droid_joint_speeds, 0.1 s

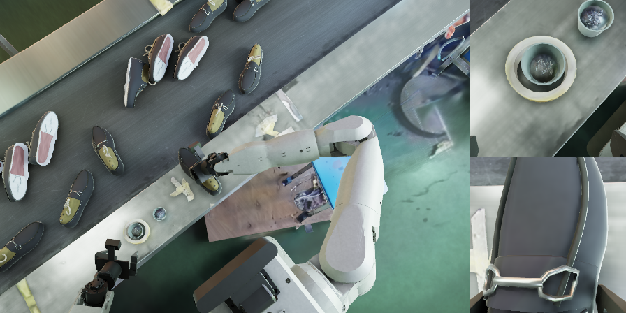R joints -58 -54 87 112 -124 -18 -50, 526 -120 74, 38 25 -89, 4 -97 -25, 70. L joints 48 85 -79 -126 68 32 0, 433 266 139, 41 -42 -81, -71 -71 0, 89. Camera 158 -1 1404, 24 -19 -95, -62 -79 0

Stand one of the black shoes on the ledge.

[0.05, 0.03, 0.02, -0.04, 0.02, 0.04, 0.02, 0.68, 0.00, 0.00, 0.00, 0.00, 0.00, 0.00, 0.00, 0.00]
